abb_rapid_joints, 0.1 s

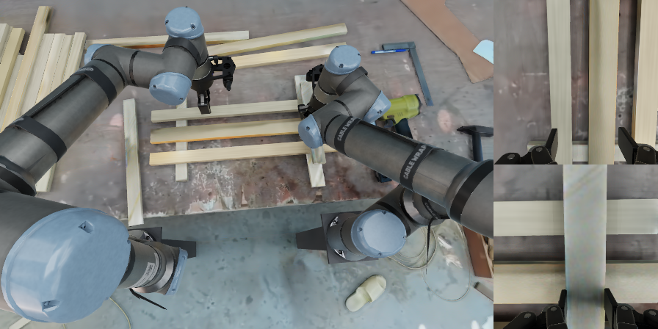R joints -61 -88 -132 -50 90 29, 404 -281 75, 0 0 -100, 0 -100 0, 42. L joints -107 -96 -107 -67 90 73, 448 79 168, 0 0 -100, -100 0 0, 68. Camera -3 -24 895, 30 -1 -95, -8 -100 -1
T_ROB_R: MoveAbsJ [-60.9,-88.2,-131.6,-50.0,90.4,28.8], vmax, fine, tool0;
T_ROB_R: g_MoveTo 42.3;
T_ROB_L: MoveAbsJ [-107.0,-96.5,-106.7,-66.8,90.1,72.8], vmax, fine, tool0;
T_ROB_L: g_MoveTo 67.8;

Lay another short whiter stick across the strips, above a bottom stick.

T_ROB_R: MoveAbsJ [-60.6,-88.9,-131.8,-49.3,90.4,29.1], vmax, fine, tool0;
T_ROB_R: g_MoveTo 1.7;
T_ROB_L: g_MoveTo 68.2;
